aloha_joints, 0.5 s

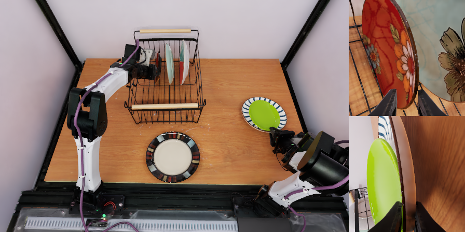R joints -39 93 15 40 -43 66, 306 -405 39, 88 17 -44, -45 -1 -89, 11. L joints -13 127 103 -20 19 -5, 566 113 124, 59 -47 -66, -38 -88 28, 20. Camera -121 2 851, 52 2 -85, 2 -100 -1
[-0.232, 2.219, 1.799, -0.351, 0.326, -0.088, 0.22, -0.683, 1.619, 0.267, 0.696, -0.753, 1.149, 0.13]

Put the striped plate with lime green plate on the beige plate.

[-0.225, 1.996, 1.749, -0.481, 0.334, -0.092, 0.22, -0.689, 1.571, 0.266, 0.767, -0.824, 1.165, 0.00]
